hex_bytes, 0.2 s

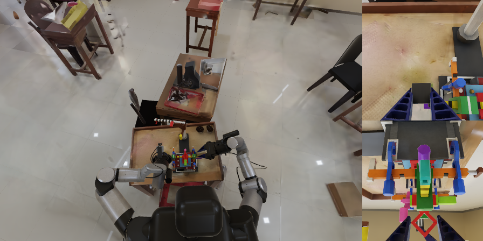R 102 1146 384, -70 71 -2, 4 1 -100, 32. L -141 1137 385, -2 70 72, 100 -3 6, 21. Camera 1338, -2 87 50, 100 2 0

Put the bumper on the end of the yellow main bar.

800800800800800800AF97F08187ED7DD80F814FFF
